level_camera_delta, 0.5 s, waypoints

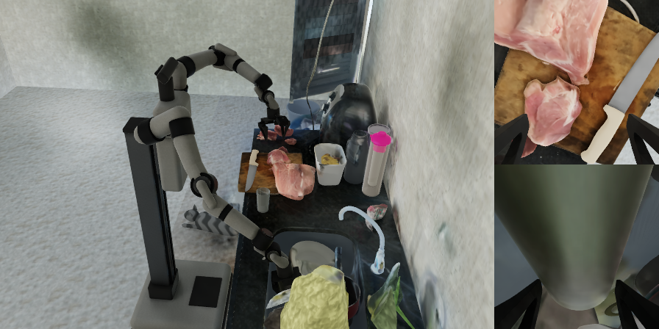R 156 1292 1045, 20 94 -26, 98 -19 7, 64. L 124 999 1673, 7 95 -29, -93 -4 -38, 83. Camera 1339, 0 56 83, 100 0 0

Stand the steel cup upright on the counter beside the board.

R498505504501499501499 L533503652514459511501
